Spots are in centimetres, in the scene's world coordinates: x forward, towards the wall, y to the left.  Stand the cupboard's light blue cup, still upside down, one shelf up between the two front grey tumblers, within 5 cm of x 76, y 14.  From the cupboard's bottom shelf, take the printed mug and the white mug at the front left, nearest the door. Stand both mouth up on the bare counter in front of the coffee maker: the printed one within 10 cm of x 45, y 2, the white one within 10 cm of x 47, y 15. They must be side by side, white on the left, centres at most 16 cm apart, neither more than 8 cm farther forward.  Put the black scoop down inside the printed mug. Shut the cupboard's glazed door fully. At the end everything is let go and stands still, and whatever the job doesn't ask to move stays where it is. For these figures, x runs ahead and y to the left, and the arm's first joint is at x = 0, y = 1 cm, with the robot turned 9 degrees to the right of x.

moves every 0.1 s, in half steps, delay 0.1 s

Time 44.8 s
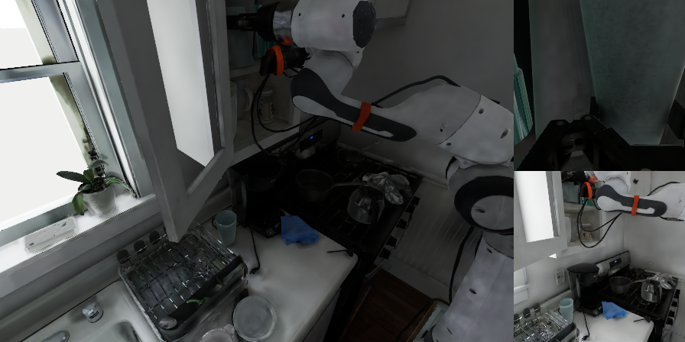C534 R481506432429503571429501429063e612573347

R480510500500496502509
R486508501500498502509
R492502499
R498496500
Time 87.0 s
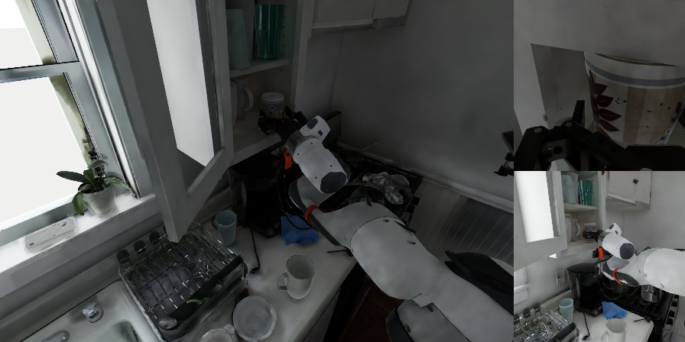C534 R510569447462481591408501461087e577599298

R487500517
R487500513
R489500509
R491500507
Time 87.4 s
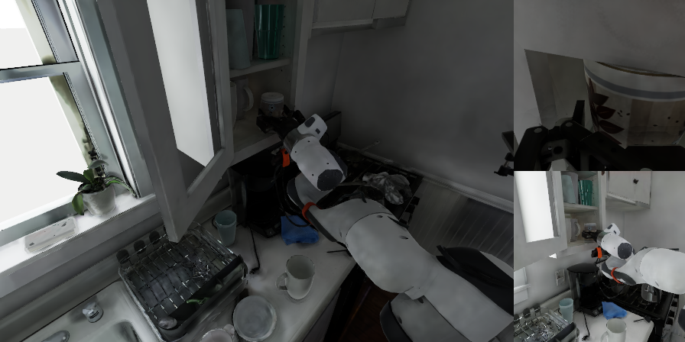C534 R509569449462481590408501461087e576599301

R492502505
R494502505
R496502504
R498502502
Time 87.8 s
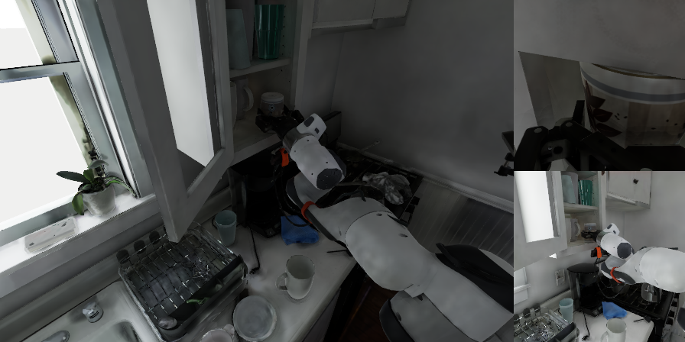C534 R508569450461482590408500460087e576599302

hold
hold
R498502500500500496460
R498502500500500498460
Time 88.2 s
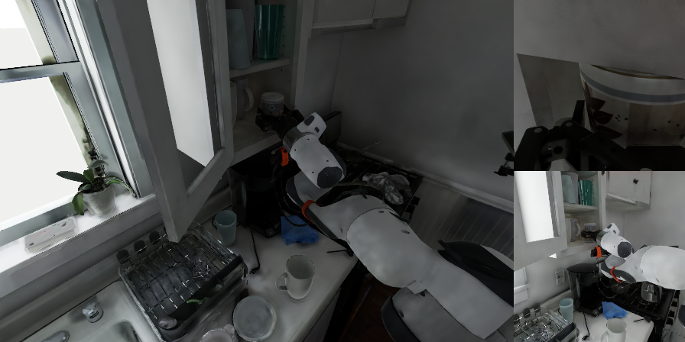C534 R508569450461482590408499460084e577598302

R500502498500500498460
R500500500500500498460
R500500500500500498460
R500500500500500498460
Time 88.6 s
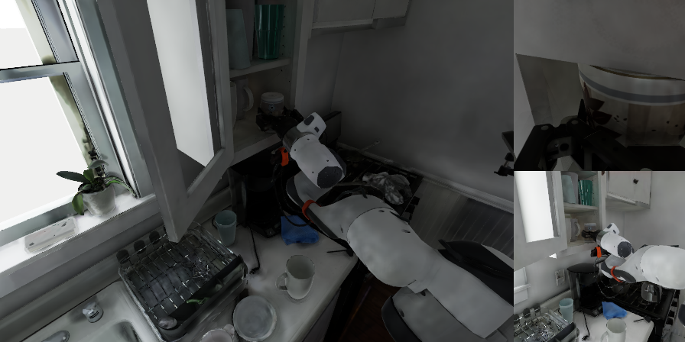C534 R508569450460483590408499460080e577598302

R502500498
R502502498
R502502498
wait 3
R502498498
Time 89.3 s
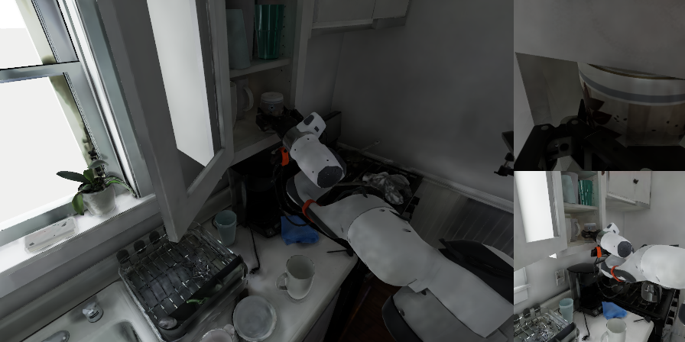C534 R508569450460483590408500460080e577597302

R502496498
R502492498
R504488496
R504484496
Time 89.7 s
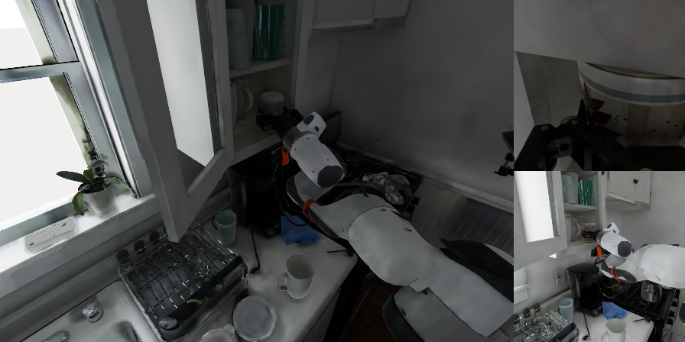C534 R508569450460483590408501460080e577597302

R504482496
R504482496
R502482496
R501482494
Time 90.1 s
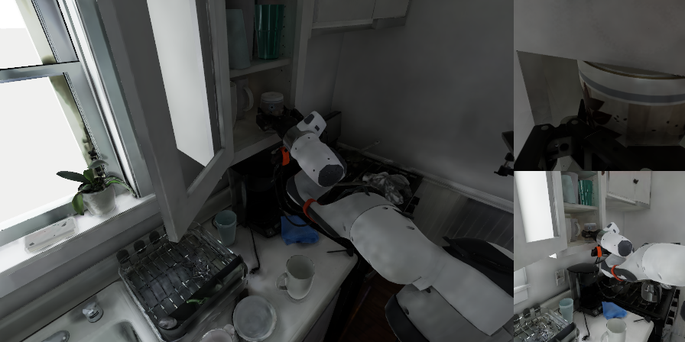C534 R508569450460484590409501459080e578596302

R501482494
R501482494
R502482496
R502486498
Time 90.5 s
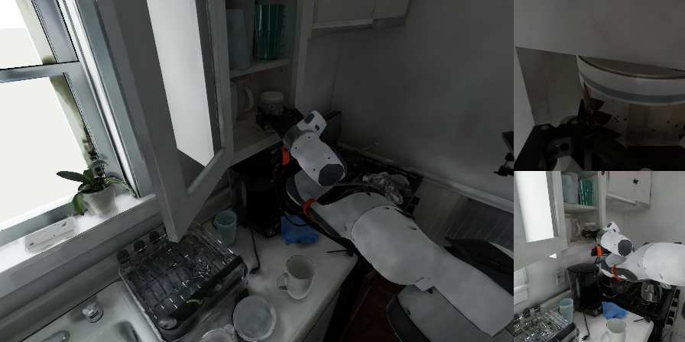C534 R508568450460484590409500460080e578596302

R502492500
hold
hold
hold
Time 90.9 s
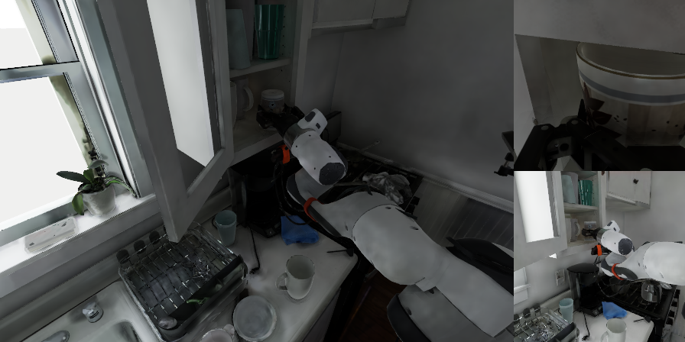C534 R508566449460483590408500460080e579596301

R505498490
R510494477
R520488456498500502490
R531486437494498503490
R536490433480496506490
R539496438469492509490
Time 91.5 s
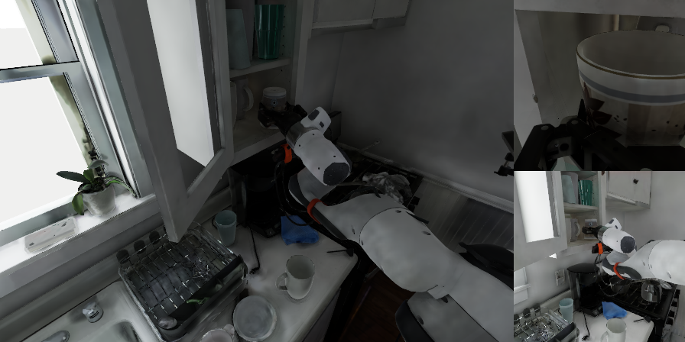C534 R510562443460483590409498459080e584593296

R536504451457488512490
R531510463449484514490
R526518472445482515490
R518524476445480513490
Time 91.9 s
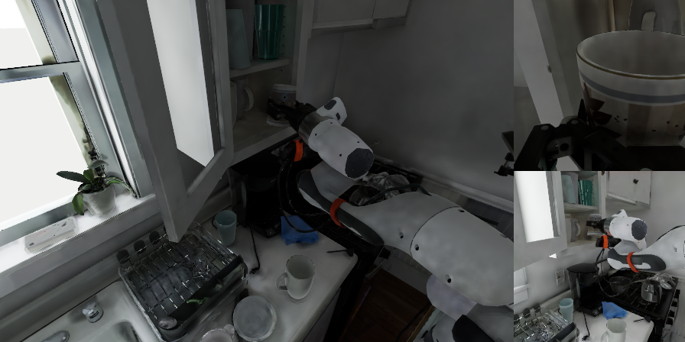C534 R517558435458499591411481458080e600584290

R512530477447480513490
R508532473447480513490
R506532471449480514490
R503530470449480516490
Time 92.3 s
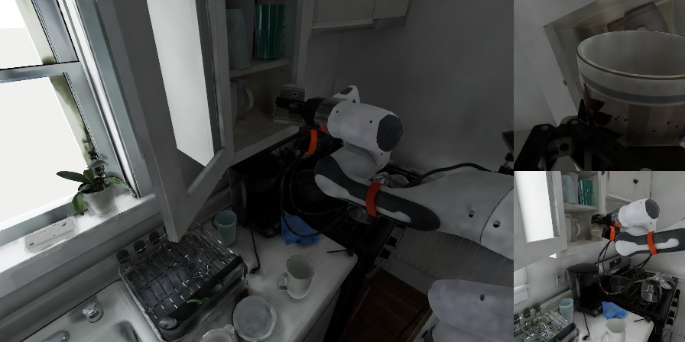C534 R521561432451519585416463460080e618575292

R501530468449482516490
R501530468449482516490
R499530468451482518490
R499530468451482518490
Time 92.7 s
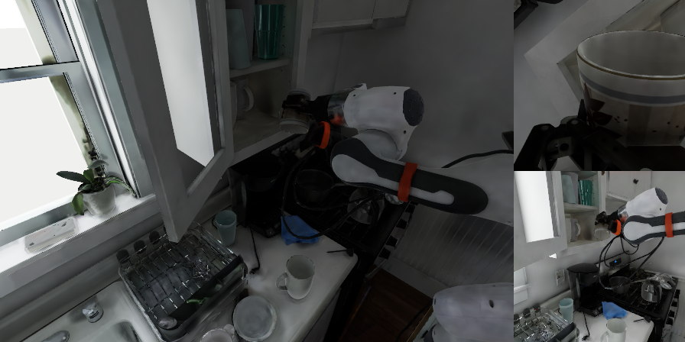C534 R525565429444536575422446468080e630571295

R499536470451484518490
R501542470451484518490
R502548472451486518490
R502552472451486518490
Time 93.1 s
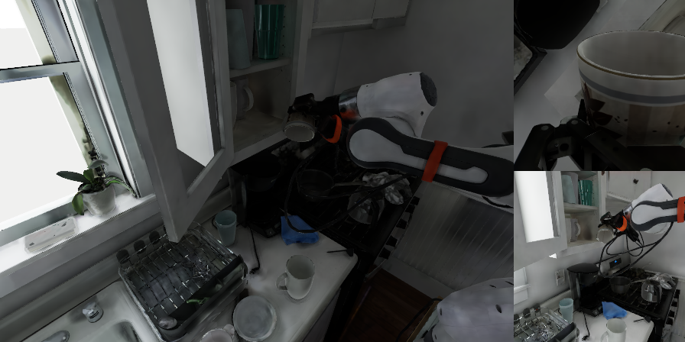C534 R528572427438548561429433480080e638570298

R502560472452488520490
R502568472452488520490
R504580472452490520490
R506588471452490520490
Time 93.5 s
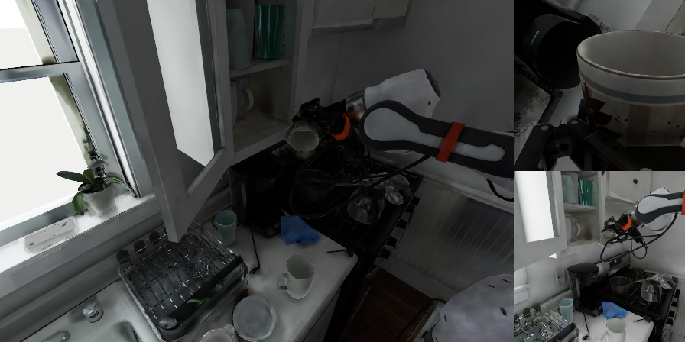C534 R531582425431556546435424497080e643569301

R508594473452492520490
R508596473453494518490
R502572476465494515490
R500572474467496515490
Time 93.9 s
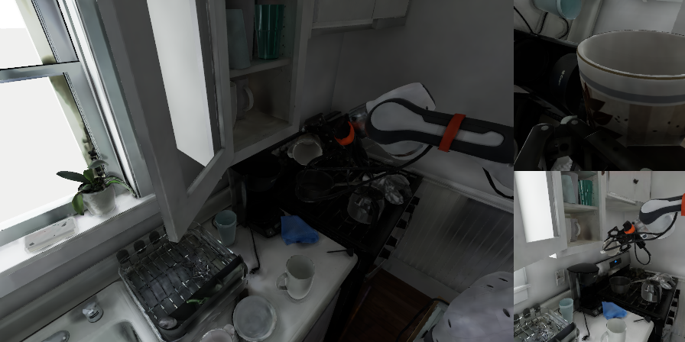C534 R535596424426560530441421515080e645568304

R498574472465498517490
R498566474469498517490
R500574476467498517490
R502580476465500517490
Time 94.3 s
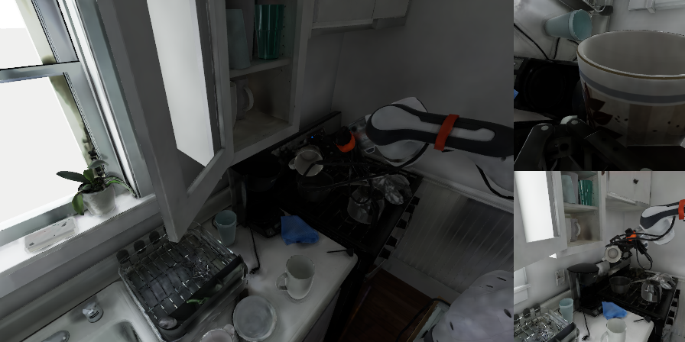C534 R536607423423560521446421529080e647568307

R500572476467500515490
R500578474467502515490
R500580474465502517490
R498574474469502517490
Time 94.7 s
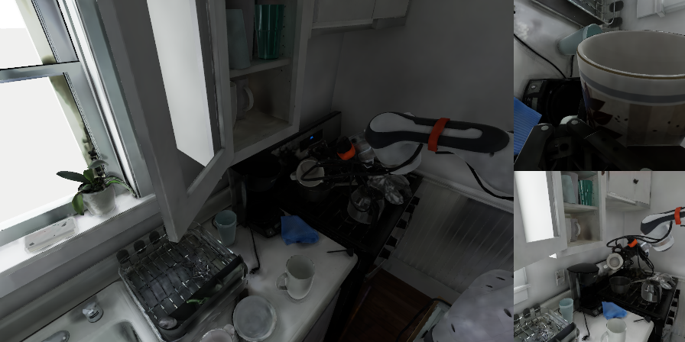C534 R538620422420559512451424544080e647567310

R500578474467504517490
R500580474465506517490
R500572472467506517490
R500576472467506517490
